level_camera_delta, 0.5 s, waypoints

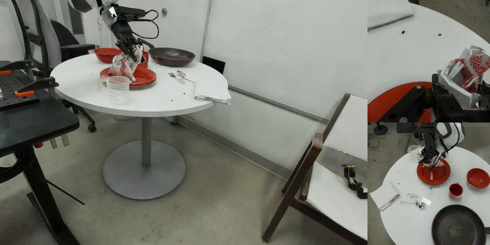R -161 226 825, 60 67 -43, -52 -7 -85, 35. Camera 353, 6 53 85, 99 -11 0

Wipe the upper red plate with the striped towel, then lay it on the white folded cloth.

R549505558500500501466
